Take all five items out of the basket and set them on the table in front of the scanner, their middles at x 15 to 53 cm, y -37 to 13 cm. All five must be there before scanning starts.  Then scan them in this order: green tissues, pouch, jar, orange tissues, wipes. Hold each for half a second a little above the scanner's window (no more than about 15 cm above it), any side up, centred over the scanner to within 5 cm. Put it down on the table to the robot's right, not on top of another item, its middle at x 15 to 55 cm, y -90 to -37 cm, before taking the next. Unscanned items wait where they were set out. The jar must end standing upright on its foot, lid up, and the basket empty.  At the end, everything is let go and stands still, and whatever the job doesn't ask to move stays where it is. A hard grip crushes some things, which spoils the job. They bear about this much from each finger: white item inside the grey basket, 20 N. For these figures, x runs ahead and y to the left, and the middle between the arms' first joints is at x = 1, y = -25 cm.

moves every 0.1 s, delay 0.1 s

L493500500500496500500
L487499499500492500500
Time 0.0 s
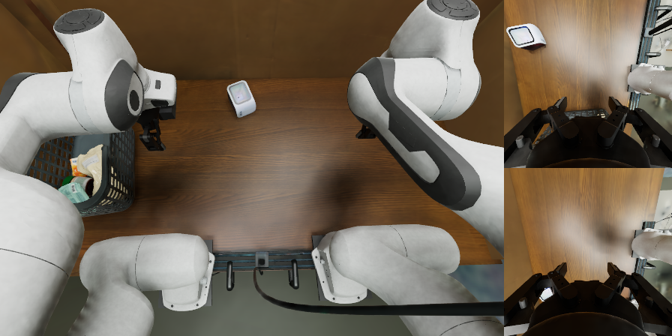C571 R571647332500600503502503400085e575565212 L440649325502600498506498400085e447565207

L468498498500481500500
L451497497500472501500
L435496496500464501500
L426496496499459502500
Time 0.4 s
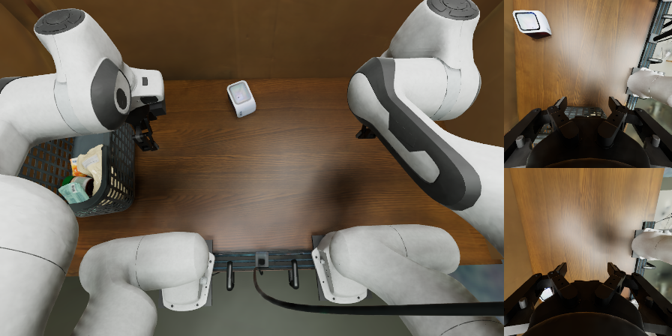C571 R571647332500600503502503400085e575565212 L432648324503600499524498403085e449564208

L422497496499457502500
L422498498498456502500
L422499500498456501500
L422500501497456501500
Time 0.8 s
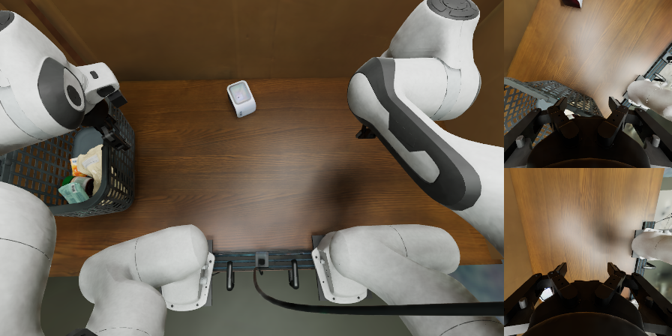C571 R571647332500600503502503400085e575565212 L410646322502600501562500422085e454563211

L421500501497456501500
L420501501497455501500
L420501501497455501500
L419501501496455501500
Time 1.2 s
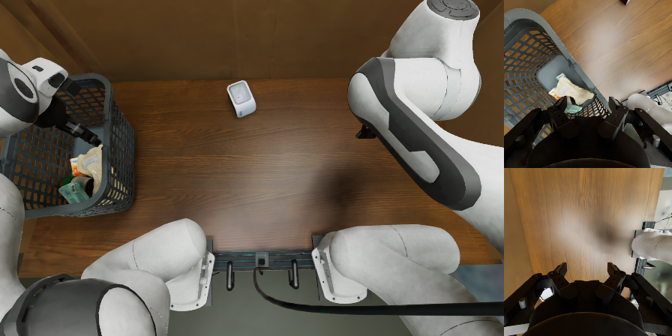C571 R571647332500600503502503400085e575565212 L389645321502600503590499457085e454560221

L421501501496457501500
L423501502496459501500
L432502503496464501500
L441503503497469501500
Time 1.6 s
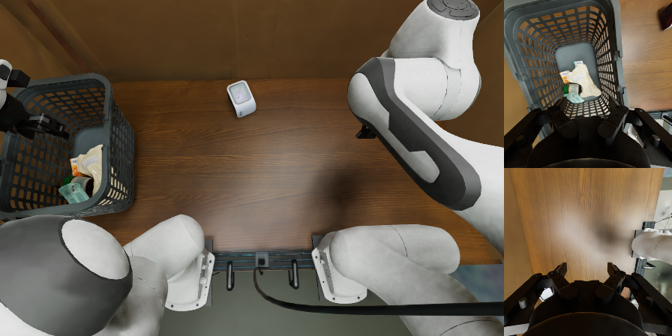C571 R571647332500600503502503400085e575565212 L367643319501600503600499499085e448557232

L456503504497477500500
L468503504498483500500
L480503503498490500500
L489503503498494500500
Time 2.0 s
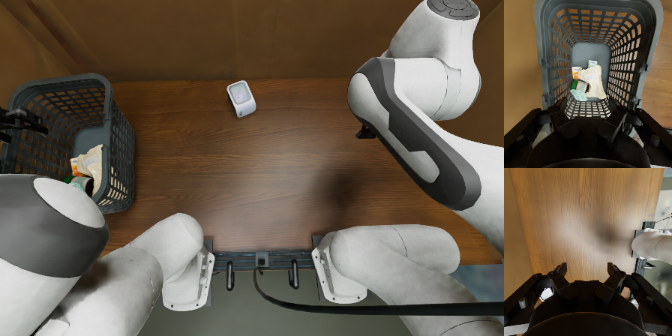C571 R571647332500600503502503400085e575565212 L355643320500600501598500521085e443556240

L493503502499497500500
L495503501
L496503501
L496503501
L496503501
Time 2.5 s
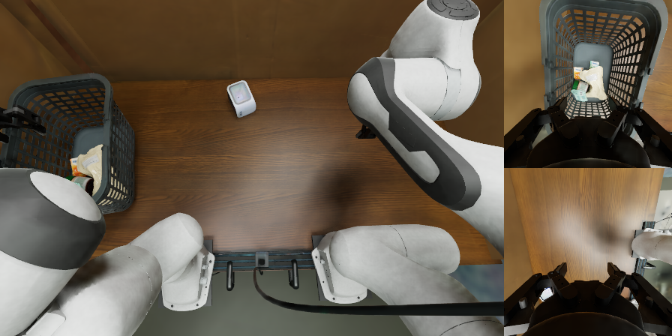C571 R571647332500600503502503400085e575565212 L354643320500600501597500524085e442556241

L496503500
L497502500
hold
hold
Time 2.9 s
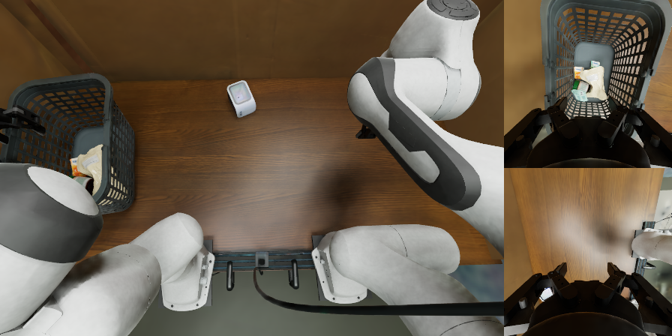C571 R571647332500600503502503400085e575565212 L353644320500600500597500525085e441556242

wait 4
L501508496498500500500
L501516492497500501500
L501538481493501502500
L501558470490502503500
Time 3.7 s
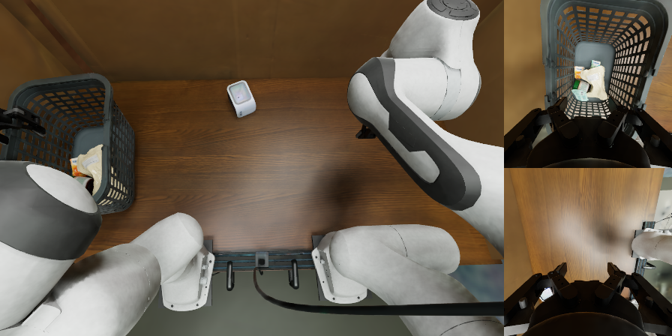C571 R571647332500600503502503400085e575565212 L352646319500600499597500525085e440556243

L503576462488503504500
L504586457487503504500
L506587457487504504500
L506585458487504504500
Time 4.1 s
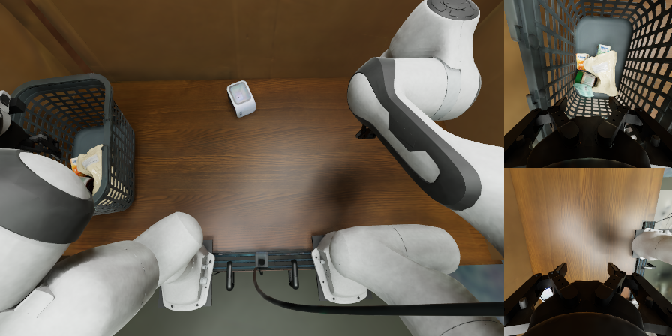C571 R571647332500600503502503400085e575565212 L352666309496599486597507522085e438556246

L505573464489503504500
L504562469490503503500
L503544478493502503500
L502531484495502502500
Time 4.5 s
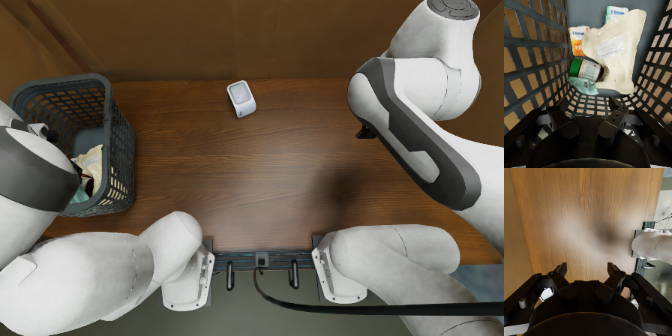C571 R571647332500600503502503400085e575565212 L353687298492596474598513518085e432557252

L501517490498501502500
L501509494
L501504495
L501502496
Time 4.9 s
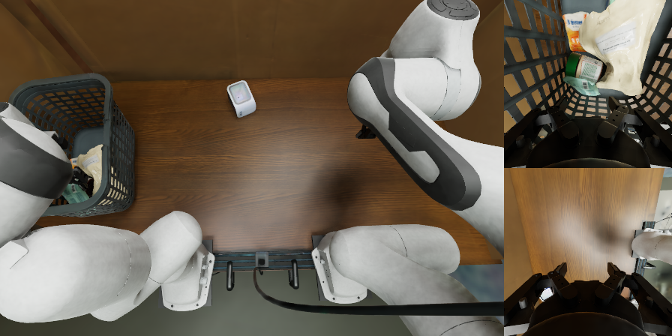C571 R571647332500600503502503400085e575565212 L353693296491595471598514517085e429558255

L502502496
L502502496
L502502496
L502501497
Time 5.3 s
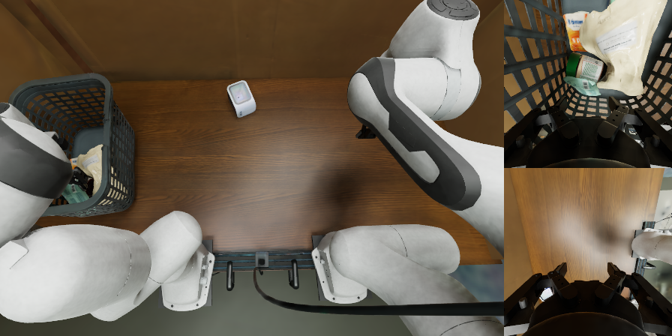C571 R571647332500600503502503400085e575565212 L352693296490595472597515517085e429558255

L502500498
L501499499
L501498500
L501498500
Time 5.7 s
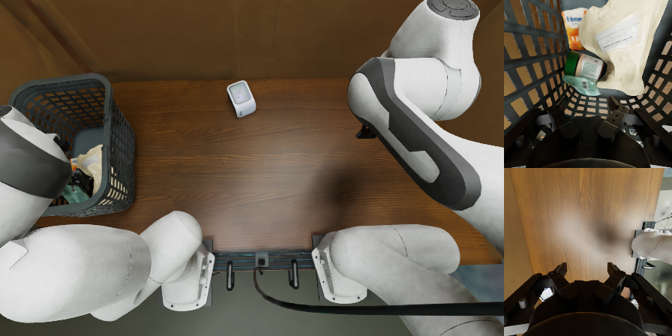C571 R571647332500600503502503400085e575565212 L353694295490595472597515517085e429558255

L501498500
hold
hold
hold
hold
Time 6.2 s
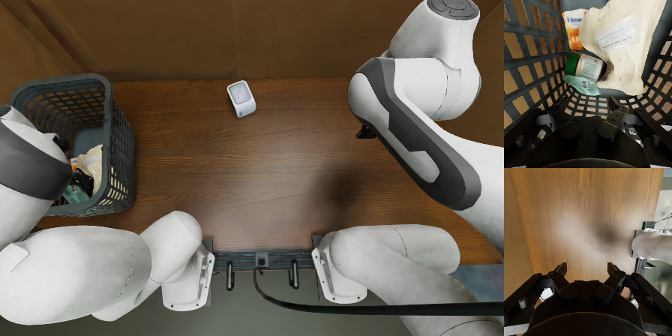C571 R571647332500600503502503400085e575565212 L353693295490595472597515517085e429558255

hold
L499509497
L498517493
L497531489
L495544487
L494552486
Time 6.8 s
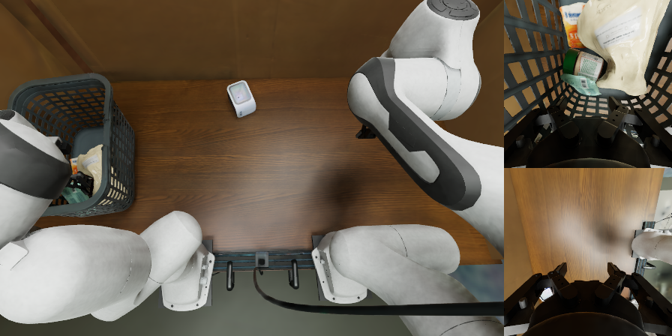C571 R571647332500600503502503400085e575565212 L353696294489596473597516516085e429558255

L492556486
L492548489
L492539492
L492526497
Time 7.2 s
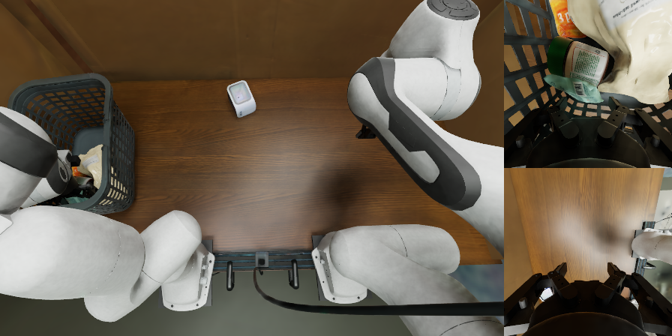C571 R571647332500600503502503400085e575565212 L353709289490596473597515517085e421561261

L492515500
L492509502
L491506502
L491506502499499500460
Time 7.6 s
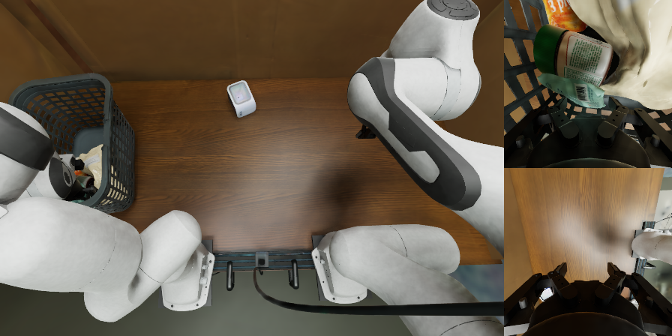C571 R571647332500600503502503400085e575565212 L353713288490596473598515517085e418563264

L491506502499499500460
L492506502499500500460
L494506501499500500460
L497506500499500499466
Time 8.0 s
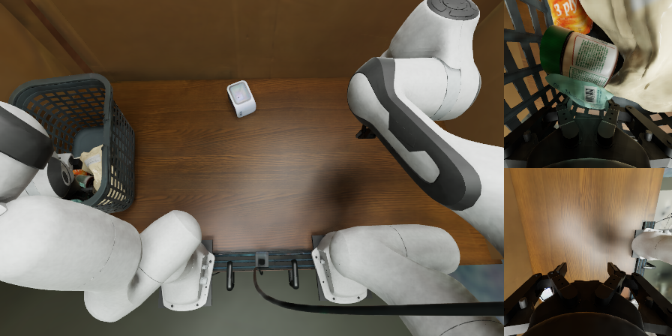C571 R571647332500600503502503400085e575565212 L351713288490596473597515517064e418563264

L499506500499500499467
L500506499499500499467
L500506499499500499467
L500506499
L500506499
L500506499
L500506499
L500506499
L500506499
L500506499
L500506499
L500506499
L500506499
L500506499
L500506499
L501497502
L502488505
L504471511
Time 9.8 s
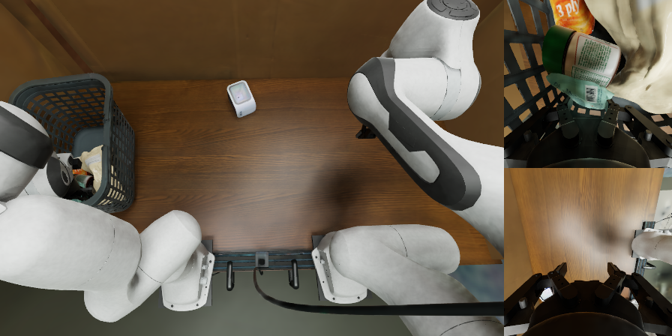C571 R571647332500600503502503400085e575565212 L351713289489596473597516517063e418563264

L507454516
L510432527498501498490
L514415535498501498490
L517404541498503498490
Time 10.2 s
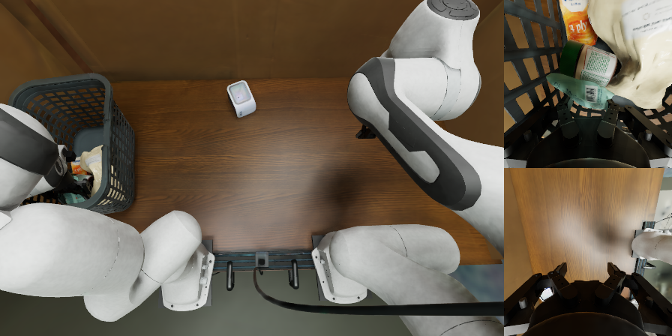C571 R571647332500600503502503400085e575565212 L349704293488595471597517517063e422561261

L519400543497503497490
L521400543497504496490
L521402543497504495490
L526406543497504495490
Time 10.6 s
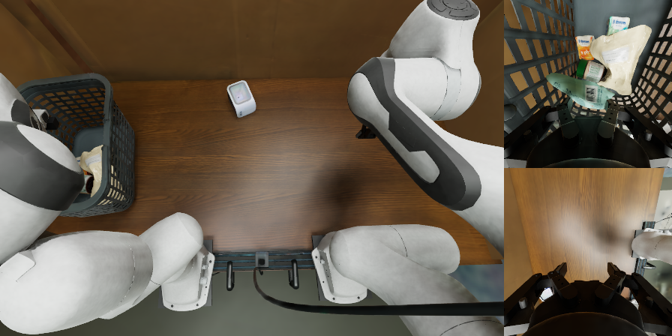C571 R571647332500600503502503400085e575565212 L351676307486594468597520515063e433557253

L532409542497504494490
L550419540496504494490
L567428537495505494490
L587448528494505494490
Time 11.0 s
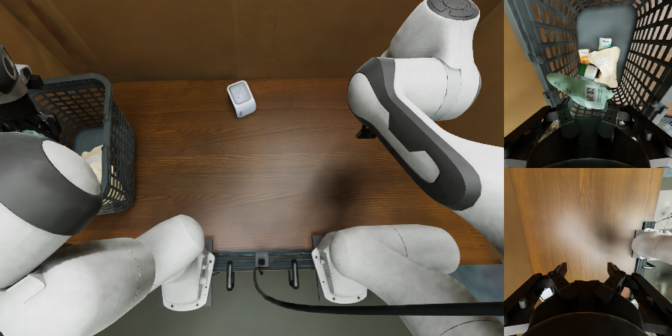C571 R571647332500600503502503400085e575565212 L358650320485593465597520512063e438557251

L600464520493505494490
L608479511493504495490
L611488504493504495490
L612493499493503496490
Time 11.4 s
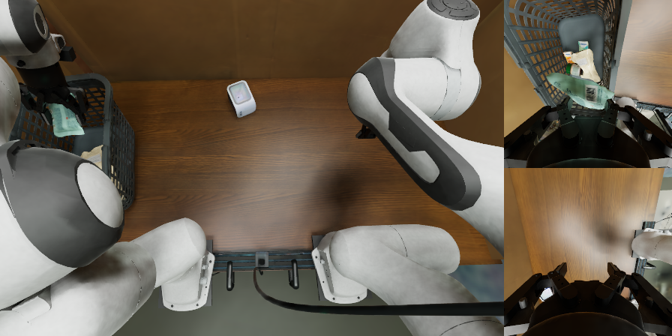C571 R571647332500600503502503400085e575565212 L384639329484590460598519505063e443556249

L612496494493503496490
L611497492493503496490
L609496491493503496490
L608499489493504497490
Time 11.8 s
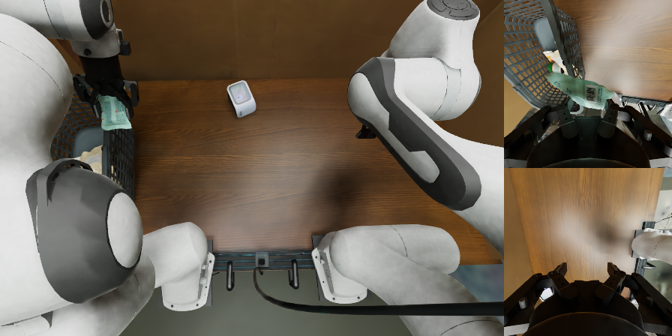C571 R571647332500600503502503400085e575565212 L415639333484588456598518500063e448556247

L607501488493504497490
L604511484492504497490
L601521481491504496490
L592538475488504496490
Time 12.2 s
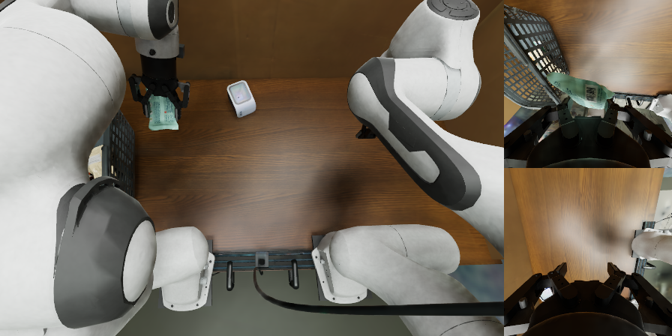C571 R571647332500600503502503400085e575565212 L445641332482586453598518495063e451556248

L585551469486505497490
L572565464486505497490
L563574461486506497490
L553580458487505497490
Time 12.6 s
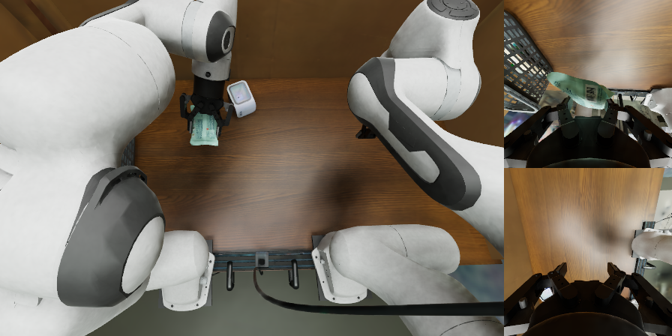C571 R571647332500600503502503400085e575565212 L469656326479581446598517487063e452557256

L547583455487505497490
L544584454488504497490
L543584453488504497490
L540584455488504497490
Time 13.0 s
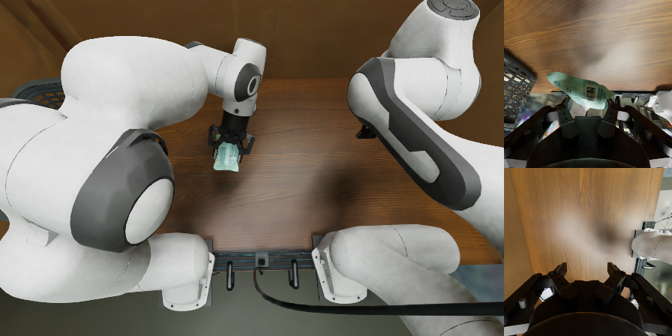C571 R571647332500600503502503400085e575565212 L482682315476576439597514479063e454561270

L537584458488505498490
L528578468491504499490
L519572477493502499490
L510557487496501500490
